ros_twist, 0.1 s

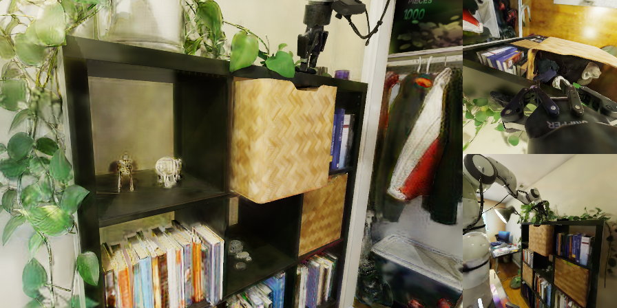R 566 18 384, 29 -25 -92, -14 95 -30, 54. Camera 75 690 257, 77 -60 -19, -61 -79 3

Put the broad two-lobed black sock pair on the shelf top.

twist: {linear: {x: 0.018, y: -0.023, z: -0.072}, angular: {x: 0.09, y: -0.05, z: -0.06}}
gripper: {position: 0.054}
